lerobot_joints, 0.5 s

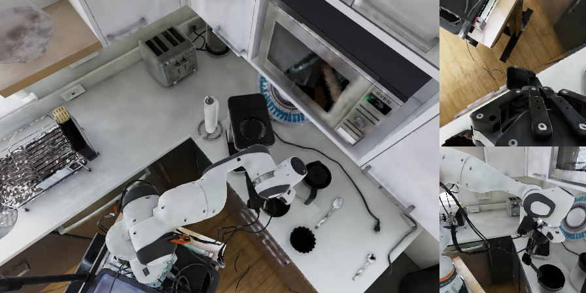R joints -43 4 -3 -110 3 94 14, 342 -338 397, -22 27 -94, 87 48 -7, 1. Camera 59 -294 1513, 38 15 -91, 36 -93 0
{"j1.pos": -42.8, "j2.pos": 4.4, "j3.pos": -3.1, "j4.pos": -109.9, "j5.pos": 2.5, "j6.pos": 94.4, "j7.pos": 14.4, "grip.pos": 1}

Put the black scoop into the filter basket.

{"j1.pos": -45.5, "j2.pos": 26.6, "j3.pos": -3.3, "j4.pos": -87.0, "j5.pos": 7.5, "j6.pos": 86.6, "j7.pos": 9.9, "grip.pos": 0}
